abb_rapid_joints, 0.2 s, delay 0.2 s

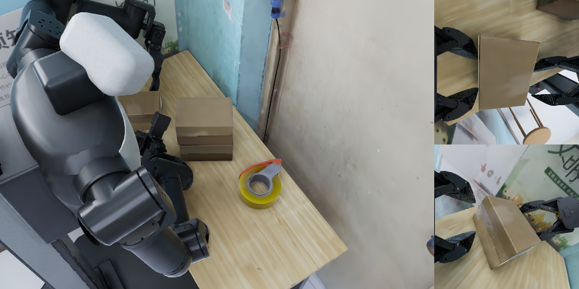R joints -19 -10 74 -92 -57 27 -5, 179 300 51, 4 89 -46, 70 -35 -62, 59. L joints -50 69 -77 -75 5 -19 -86, 273 414 53, -50 -19 -84, -82 43 39, 59. Camera -31 -591 1217, 30 48 -82, 84 -54 0
T_ROB_R: MoveAbsJ [-18.9,-9.8,73.7,-92.0,-57.4,26.5,-4.5], vmax, fine, tool0;
T_ROB_R: g_MoveTo 59.3;
T_ROB_L: MoveAbsJ [-49.8,68.8,-77.4,-75.4,4.7,-18.5,-86.4], vmax, fine, tool0;
T_ROB_L: g_MoveTo 59.2;

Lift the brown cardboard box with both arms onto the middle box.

T_ROB_R: MoveAbsJ [-19.2,-9.3,73.8,-91.5,-57.9,26.8,-4.3], vmax, fine, tool0;
T_ROB_R: g_MoveTo 60.0;
T_ROB_L: MoveAbsJ [-49.4,69.5,-77.2,-76.4,4.9,-17.6,-86.0], vmax, fine, tool0;
T_ROB_L: g_MoveTo 59.9;
